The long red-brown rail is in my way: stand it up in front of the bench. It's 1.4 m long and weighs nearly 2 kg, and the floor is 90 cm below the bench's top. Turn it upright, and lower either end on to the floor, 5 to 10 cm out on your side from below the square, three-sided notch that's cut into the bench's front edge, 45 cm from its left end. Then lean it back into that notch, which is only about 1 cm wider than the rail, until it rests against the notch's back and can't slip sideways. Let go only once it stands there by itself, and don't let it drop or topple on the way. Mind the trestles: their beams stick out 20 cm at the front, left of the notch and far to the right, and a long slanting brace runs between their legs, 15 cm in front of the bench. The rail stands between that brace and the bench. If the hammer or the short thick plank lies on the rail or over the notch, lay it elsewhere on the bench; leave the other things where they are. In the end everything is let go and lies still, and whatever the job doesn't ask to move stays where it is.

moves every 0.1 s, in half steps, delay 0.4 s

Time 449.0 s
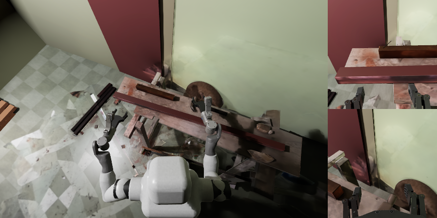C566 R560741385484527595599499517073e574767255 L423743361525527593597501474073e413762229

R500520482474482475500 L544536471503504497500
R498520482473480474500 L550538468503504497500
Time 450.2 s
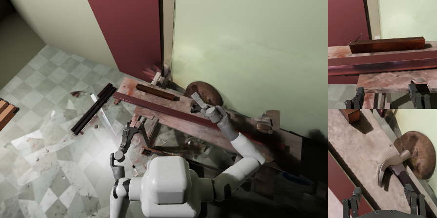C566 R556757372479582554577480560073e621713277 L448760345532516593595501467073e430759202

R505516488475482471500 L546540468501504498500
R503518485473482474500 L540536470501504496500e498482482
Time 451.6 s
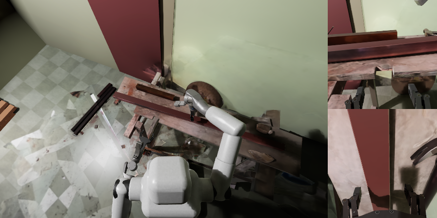C566 R555772359523597492534500594073e579671304 L468775331538509592593500462073e434751191

hold
R499500496 L500500502499500496500
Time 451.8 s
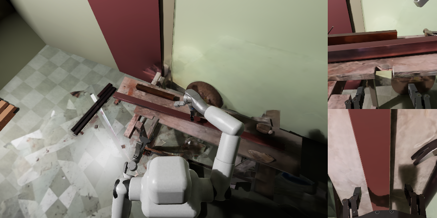C566 R555772359524597492533500594073e577671305 L468775331538509592593500462073e434751191

R497500495498498500500 L503500505499500494500
R494500493 L507498511497500488500
R496502493 L508496517496500482500
R499508494 L511496522492500477500
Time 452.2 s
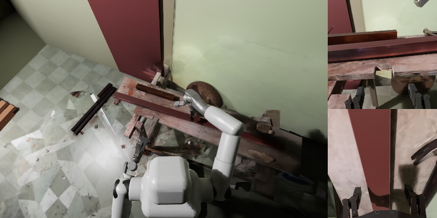C566 R555772359524597492533500594073e578671305 L468775331537509592593499462072e434751191

R501512494 L513496528490500474500
R503522495 L516494533491500469500e503526530
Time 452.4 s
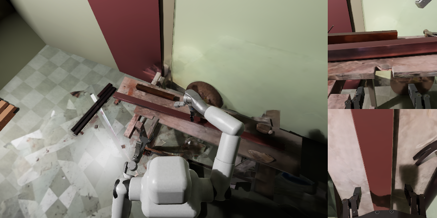C566 R555773358524597491533501594073e578671305 L468775331538509592593497463072e434751191

R505528495 L517492535490498465500e504528534
R507532494e516530506 L517494535488498468500
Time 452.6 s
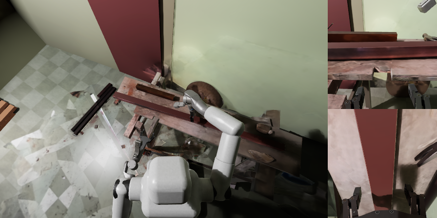C566 R555773357524597491532501595073e578671305 L469775333538508592592489463072e435753193

R507532494e518530506 L517492537488498466500
R504536493 L515492538489498464500
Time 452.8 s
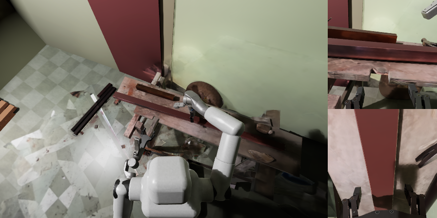C566 R555774357524597491532500595073e578672305 L470775336539508592590478464072e436755195

R507534496 L515492538490498465500e504524536
R507528496 L515492538488498466495e497522538
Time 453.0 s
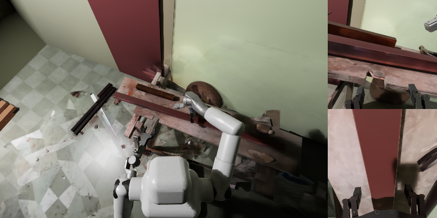C566 R556777357524597492532500595073e579674305 L472775339539507592587465466072e437758198

R506524499 L519492535488500468495
R504518499 L517492535490500465500
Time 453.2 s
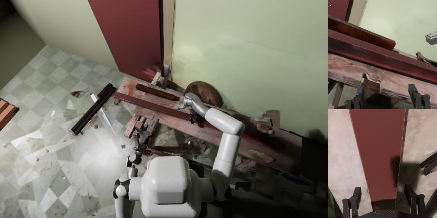C566 R556781356524597491532501595073e581677306 L474774343540507592582452468072e439761202

R504514499 L515492538489498464500
R502506500 L513494538488498466500e499516539
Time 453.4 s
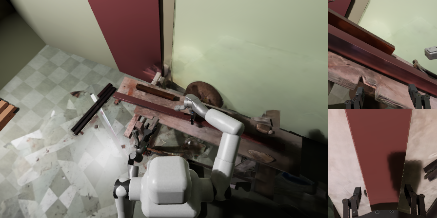C566 R557784356524597491532501595073e581679306 L475774347539506592575440472072e440763205

L515492538488498466500e489514540
R498500500500500500460 L519492535490500467500
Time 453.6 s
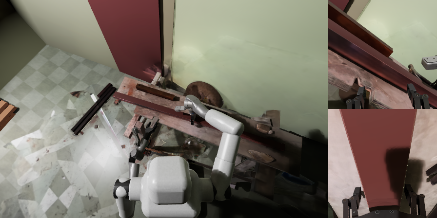C566 R558786356524597491532501595073e582681307 L477773350540505591567430474068e441765209

R498500500500500500460e506510501 L519492535490500465500
R498500500500498500460e508510500 L515494538488498466500e505512538
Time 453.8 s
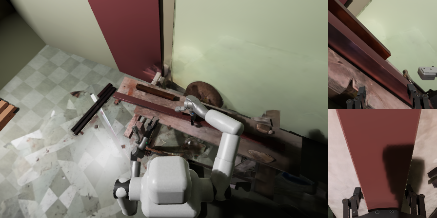C566 R558787355524597491532501595073e582681307 L479773353540504592557421479068e444767212

R498500499500500502460 L513492538488498466500e493510539
R498500499500500500460 L518492533491500469500
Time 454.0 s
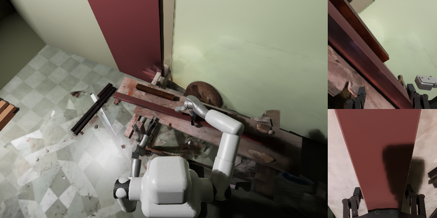C566 R558788355524597491533501595066e582682307 L480772357540503592547413483068e443768216

R498500499500500500460 L515492529491498471500
L512494524492498477500e490506527
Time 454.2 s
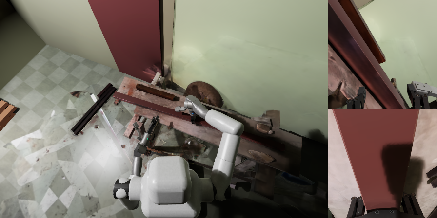C566 R558788356524597492532500595046e583682307 L482772360540502592535407487068e445769219

L507494521493500481500e471504525
R500494498 L510498514495502489500
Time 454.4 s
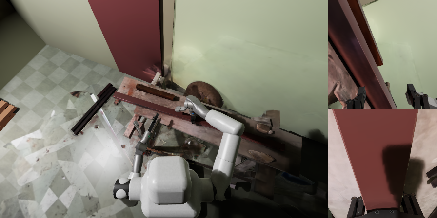C566 R558788356524597492532500595046e583682307 L483772364539501592523403492068e445770223

R500486498 L507494511498500492500
R500472500501500504490 L503496505e474500510
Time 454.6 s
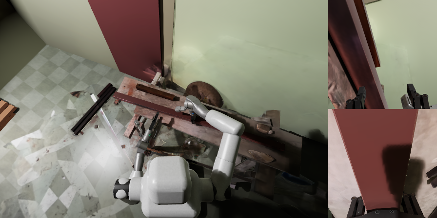C566 R558788356524597492532500595046e583683307 L485771367538501592513401495068e447771225

R504458509504500507490 L500496502e464498511
R506454517508502506490
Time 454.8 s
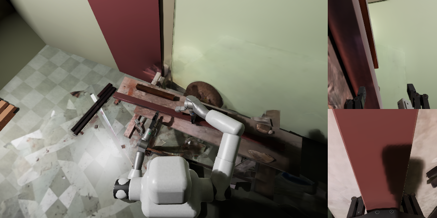C566 R558788356524597492532500595046e583683307 L486771368539501592507400498068e444771228

R504456518507502504490 L502496501
R501466514507500502490 L500494502
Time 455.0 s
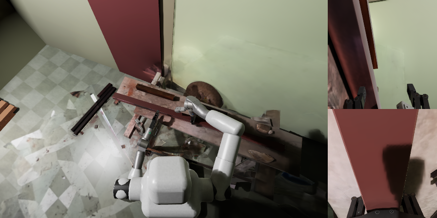C566 R558787354523597490532502595046e584682306 L486771369538500592505400498068e444772229

R502472516507500502490 Le477498508
R502480518 Le477498506
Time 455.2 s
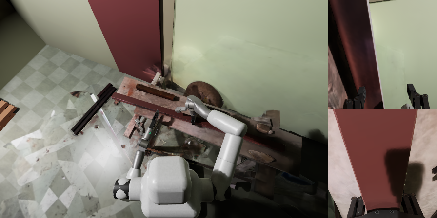C566 R558784353521597490532503595046e586680305 L486771369538501592505400499068e440771229

R502484518
R500486516
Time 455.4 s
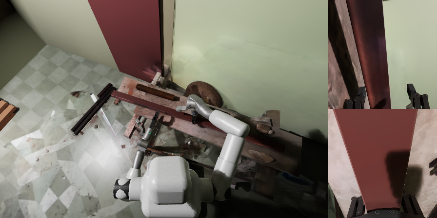C566 R558782353520598490532503595046e587678304 L486771369539501592505400498068e440771230

R500484516
R500484516
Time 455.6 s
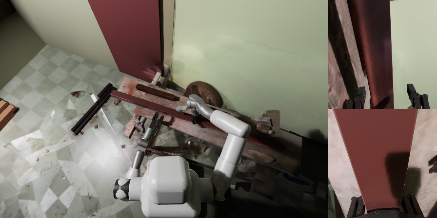C566 R558781353519598490532503595046e588678304 L486771369538500592505400499068e439771230

R500486516
R501490514
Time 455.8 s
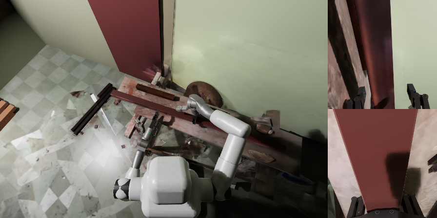C566 R558781353519598490532503595046e588678304 L486771369539500592505400498068e438771230

R502494508
R501496506
R501498504
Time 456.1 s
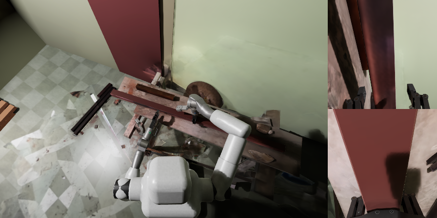C566 R558780354519598491532502595046e588677303 L486771369539500592505400498068e438771230

hold
hold
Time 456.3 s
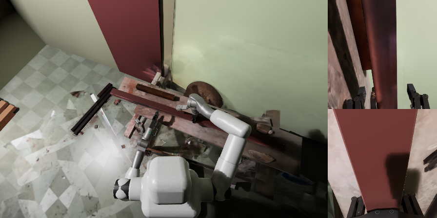C566 R558779355519598492532502595046e588677303 L486771369539500592505400498068e438771230

hold
L510506516500500500493
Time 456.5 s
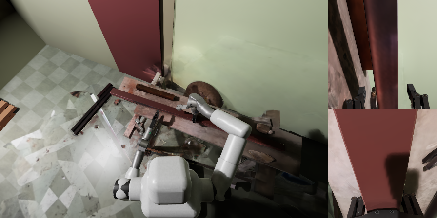C566 R558779355519598492532501595046e588677303 L486771369539500592505400498068e438771230

L520510530500500500493
L523508546
L524504556
L518500551e499500556
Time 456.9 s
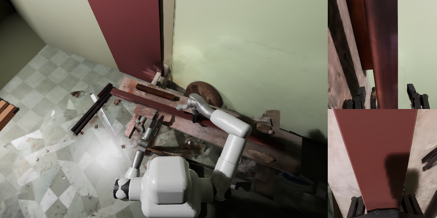C566 R558779355519598493532501595046e588677303 L486771370539500592505400498067e438771231

L516502539e493498547
L507506521500500502490
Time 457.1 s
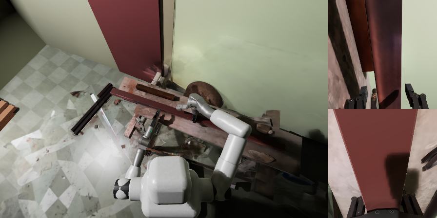C566 R558779355519598493532501595046e588677303 L488772373539500592505400498062e439772235

L503506505500500500490
L500504500498500500494
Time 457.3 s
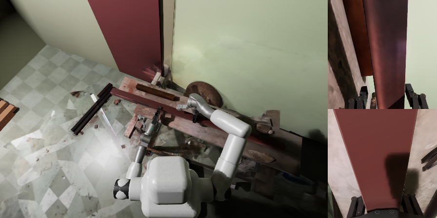C566 R558779355519598493532501595046e588677303 L490771379539500592504400498062e440772240

hold
hold
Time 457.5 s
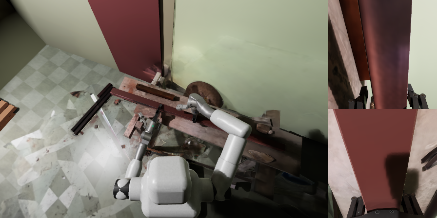C566 R558779355519598493532501595046e588677303 L492771382538499592504400498060e440772244

hold
hold
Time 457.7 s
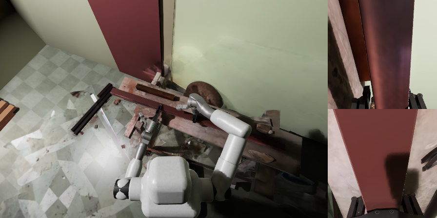C566 R558779355519598493532501595046e588677303 L492771383538499592505400497053e440772245

hold
R500494500 L500498500
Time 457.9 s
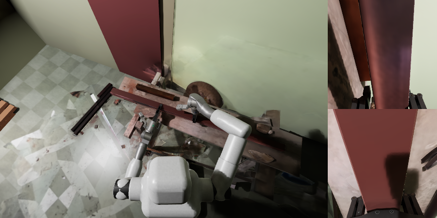C566 R558779355519598493532501595046e588677303 L492771383538500592505400498053e440772245

R500488500 L500492502
R498468499500502498490 L499468504500502500500
R495450495 L497446505502504500500e481496515
R478450478500504498490 L479444489502504500500e468496497
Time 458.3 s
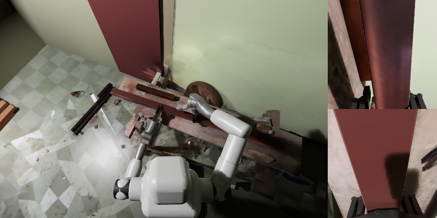C566 R558779355519598493532501595046e588677303 L492772383538500592505400498053e440772245

R465460463 L466460471
R435472427 L440474440500502500500
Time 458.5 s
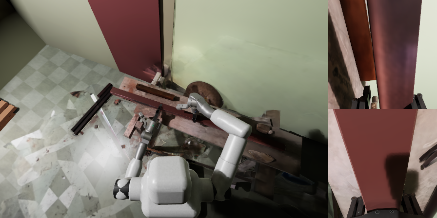C566 R558777355519598493532501595046e588676303 L492771383539501592505400499053e439772245

R419478408500500500490 L423480418
R411478402e430410475 L414482414500502502500
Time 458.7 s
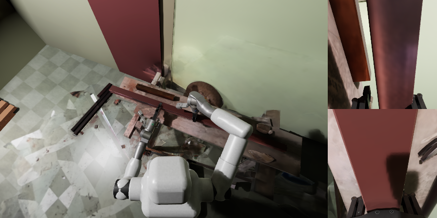C566 R557771355519598493534500594046e587673302 L491765383540500592504400499053e437772246

R421472410501502496490e414404469 L416478417
R420470414e418418466 L414472422501502504500
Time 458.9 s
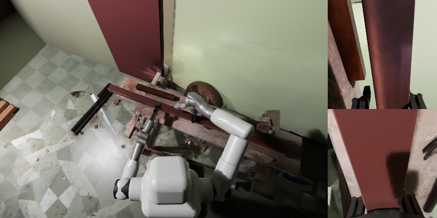C566 R553768350520598492535500594046e587669301 L487761379541500591504400498053e434771242

R415472411501502498490e427436468 L414470424
R422472447502498501490 L413462453502500508500e465464447
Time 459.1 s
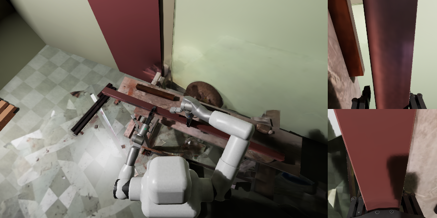C566 R543766341517598491536502593046e584665299 L479759370542500591503400498053e428769233

R426472485503498505490 L415454481503500512500e470474476
R412472519508500515490 L407432508508500517500
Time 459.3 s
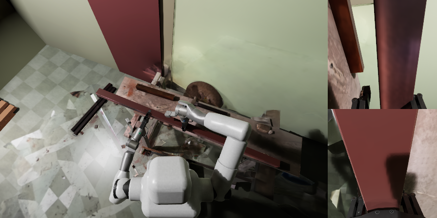C566 R534763332517598492537501593046e576656297 L470756362543500590503400498053e422765224

R398474530509500522490e458492496 L403416523510498524500
R395498542512498526490e460506505 L402430529513496528500
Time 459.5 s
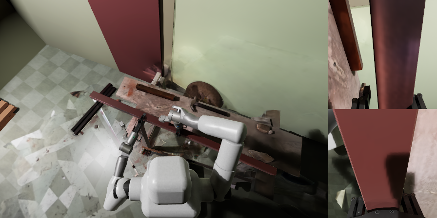C566 R525760323517598491538502593046e569650294 L461752355544500590505400498053e417761217

R397520541512498526490 L406448527515496527500
R411544532508498525490 L418470519512496526500
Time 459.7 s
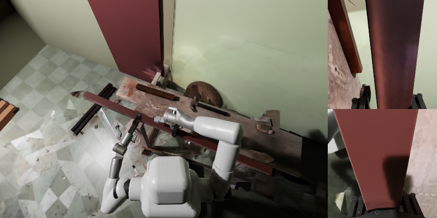C566 R517757323514599494537501593046e564649293 L453747354544500590508400496053e413759216

R419554523508498525490 L433476514512496526500
R434558518508500527490e521562546 L457484508510498526500
